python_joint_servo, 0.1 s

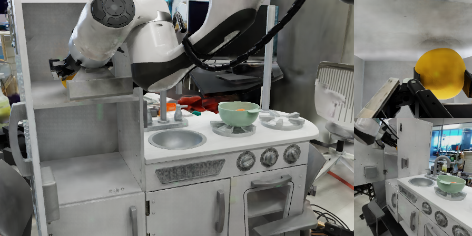R joints 19 42 -2 -76 -76 157 91, 863 249 201, 87 -15 -48, 17 99 0, 53. Camera -6 618 376, 75 -59 -30, -62 -79 0
arm.servo_j([0.338, 0.737, -0.038, -1.321, -1.332, 2.734, 1.596])
arm.gripper.move(0.053)

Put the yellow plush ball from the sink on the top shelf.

arm.servo_j([0.323, 0.821, -0.022, -1.207, -1.310, 2.749, 1.545])
arm.gripper.move(0.014)
